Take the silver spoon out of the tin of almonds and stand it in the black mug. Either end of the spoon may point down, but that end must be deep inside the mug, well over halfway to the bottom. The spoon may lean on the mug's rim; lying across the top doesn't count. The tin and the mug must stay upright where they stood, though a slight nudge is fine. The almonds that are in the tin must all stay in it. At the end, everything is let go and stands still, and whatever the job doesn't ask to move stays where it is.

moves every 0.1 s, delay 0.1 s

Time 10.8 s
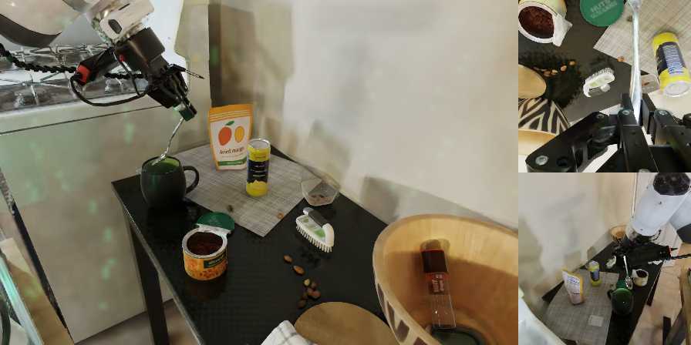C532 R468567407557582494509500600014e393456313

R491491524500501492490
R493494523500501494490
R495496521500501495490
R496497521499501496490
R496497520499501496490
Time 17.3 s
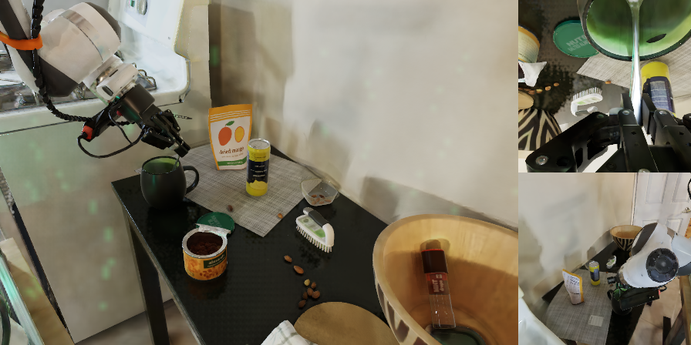C532 R462594417568573492511500599014e420461338

R499497499
R499497499
R499497499
R499497499
R499497499
R500497499
R500497498
R500497498500500500540
R499498498500500500540
R498498497500500500540
R497497497499500500540
R490485498499500501540
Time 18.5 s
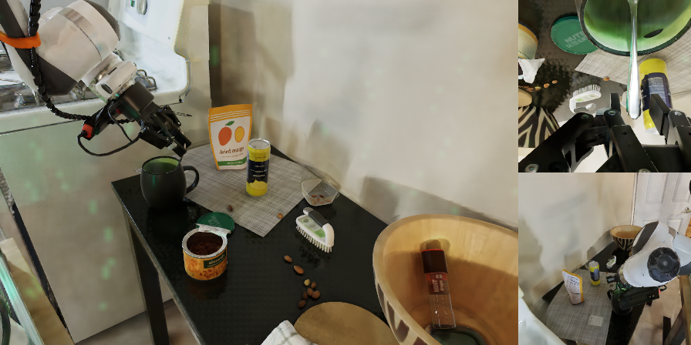C532 R463593417569572493510500599039e418461337

R483473499499500501540
R474454500499500501534
R468440501500499500525
R476451499500498499515
R486467497499498498505
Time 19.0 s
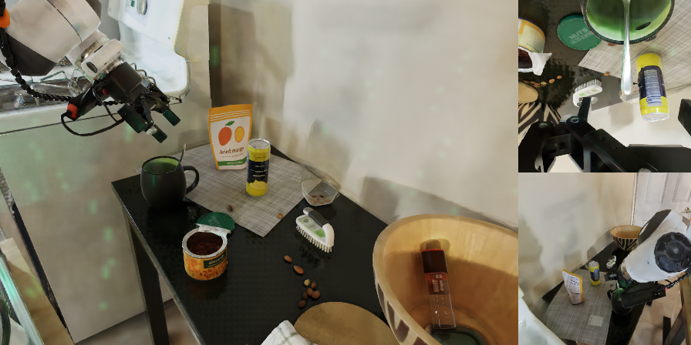C532 R456581419567574493512499599085e409458331

R496487493
R500501492497500501500
R500506494497501503500
R500506497497501503500
R500504499498500502500
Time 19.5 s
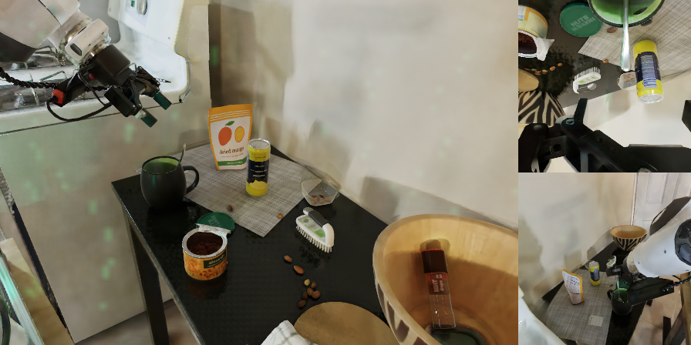C532 R453575417570572494510499599088e401457325

R500503501
R499503502
R498502502
R498502502
R499501503
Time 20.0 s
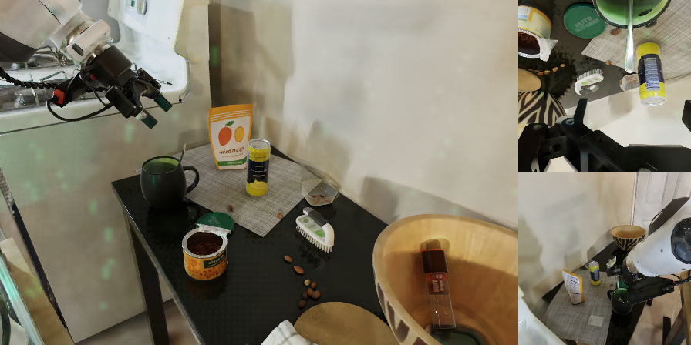C532 R454575417569572493510500599088e401457325

R499501503
R500500503
R500500503
R500499502
hold
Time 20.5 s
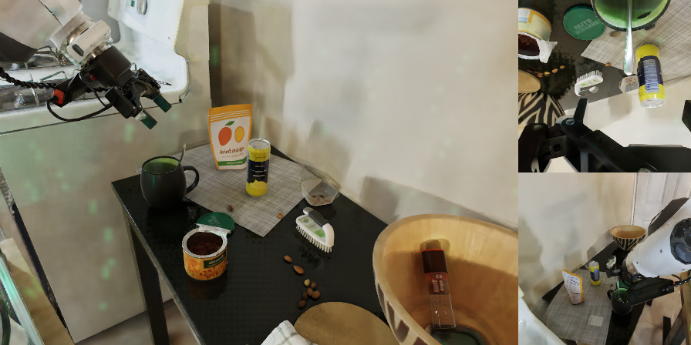C532 R453576417568573493510500599088e402457326

hold
hold
hold
hold
hold
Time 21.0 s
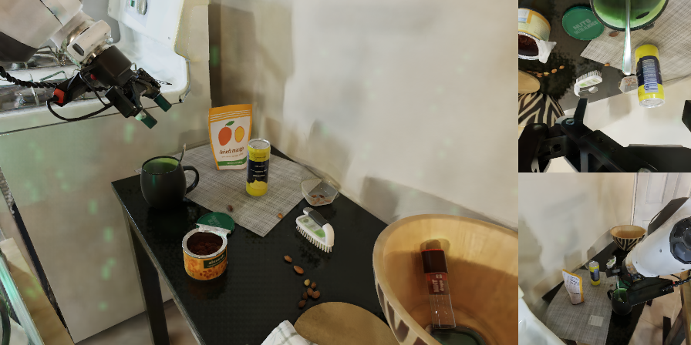C532 R453576418568573493510500599088e402457326

hold
hold
hold
hold
hold
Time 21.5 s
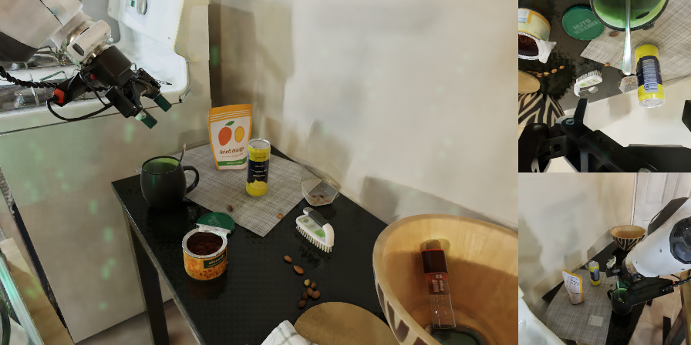C532 R453576418568573493510500599088e402457326

hold
hold
hold
hold
hold
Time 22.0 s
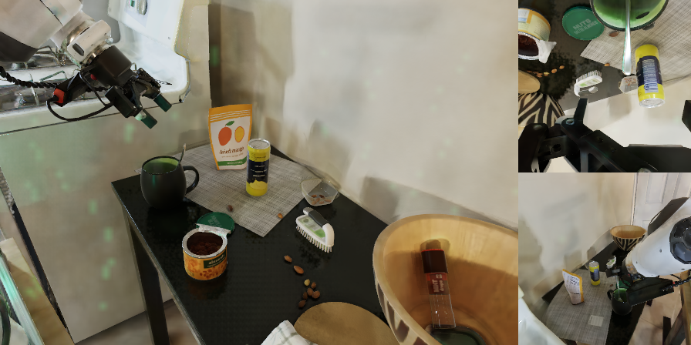C532 R453576418568573493510500599088e402457326

done
